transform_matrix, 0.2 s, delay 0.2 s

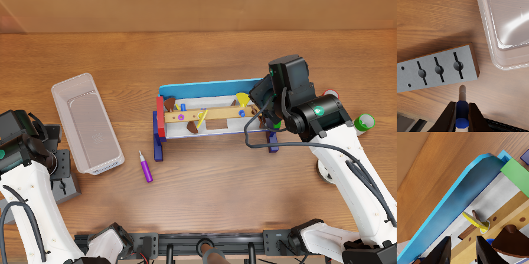R 358 -119 269, 59 20 -78, -53 -63 -56, 24. L 188 396 202, 10 23 -97, 12 -97 -22, 11. Camera 29 40 917, 33 -1 -94, -2 -100 1
right matrix: 0.608 -0.533 0.589 0.358 -0.749 -0.632 0.201 -0.119 0.266 -0.563 -0.783 0.269; gripper: 0.024
left matrix: 0.989 0.116 0.096 0.188 0.091 -0.968 0.234 0.396 0.120 -0.222 -0.968 0.202; gripper: 0.011

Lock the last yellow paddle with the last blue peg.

right matrix: 0.593 -0.626 0.506 0.368 -0.787 -0.320 0.527 -0.211 -0.168 -0.711 -0.683 0.257; gripper: 0.037
left matrix: 0.952 0.031 0.303 0.223 -0.070 -0.945 0.319 0.279 0.296 -0.325 -0.898 0.252; gripper: 0.000
